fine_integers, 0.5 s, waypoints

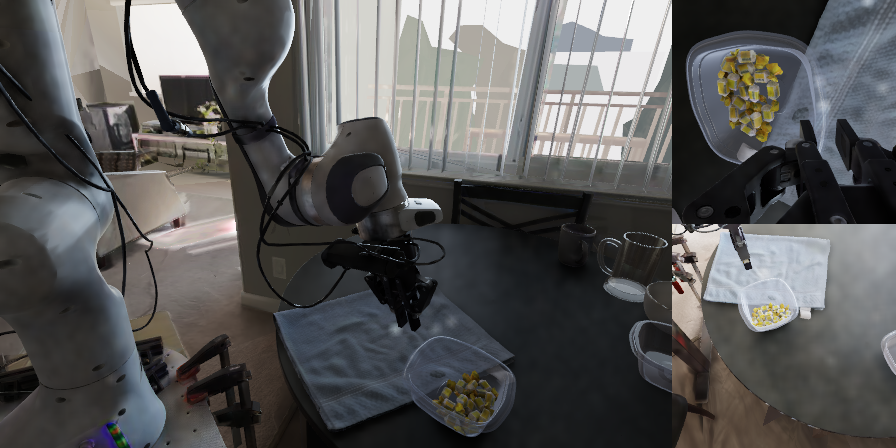R 457 -133 145, 16 -23 -96, -20 94 -26, 23. Camera 55 -508 557, 51 76 -40, 83 -55 0
45680,-13317,14490,-3305,29607,-3755,2302

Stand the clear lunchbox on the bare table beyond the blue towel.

47576,-13849,7120,-4302,28324,-9267,3771
